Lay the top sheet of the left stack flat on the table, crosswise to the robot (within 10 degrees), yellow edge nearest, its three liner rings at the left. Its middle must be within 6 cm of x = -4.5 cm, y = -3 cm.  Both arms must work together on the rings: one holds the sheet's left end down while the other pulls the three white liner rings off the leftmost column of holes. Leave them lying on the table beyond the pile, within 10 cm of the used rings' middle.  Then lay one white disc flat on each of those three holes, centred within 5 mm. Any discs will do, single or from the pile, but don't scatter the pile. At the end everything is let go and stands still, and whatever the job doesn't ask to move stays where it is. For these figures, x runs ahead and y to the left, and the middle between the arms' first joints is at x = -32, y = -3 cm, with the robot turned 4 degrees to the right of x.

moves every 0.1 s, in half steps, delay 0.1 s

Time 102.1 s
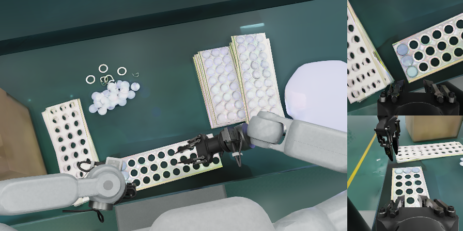C575 R501780289423561482478501598031e636695268 L460787266501600507599500486042e375681250

hold
hold
hold
hold
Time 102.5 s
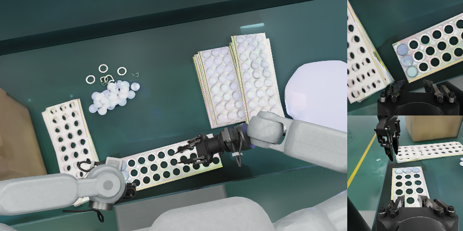C575 R501780289423561482478501598031e636695268 L460787266501600507599500486042e375681250

done
